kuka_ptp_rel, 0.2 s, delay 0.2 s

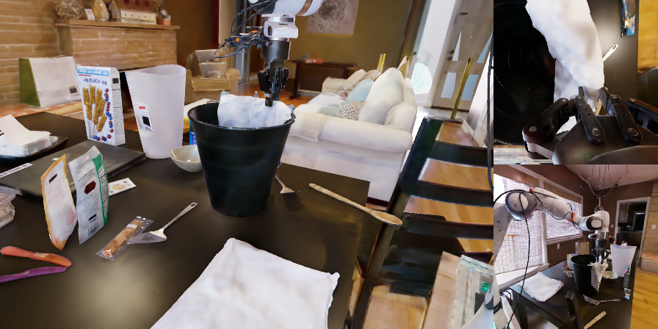R joints -8 22 -17 -91 6 112 152, 616 -255 286, 0 0 -100, 3 -100 0, 31. Camera 156 492 471, 53 -74 -41, -80 -60 4

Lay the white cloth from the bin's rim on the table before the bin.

PTP_REL {A1 2.25, A2 0.25, A3 -3.36, A4 4.76, A5 1.14, A6 -4.87, A7 -0.55}
GRIP(0.0)
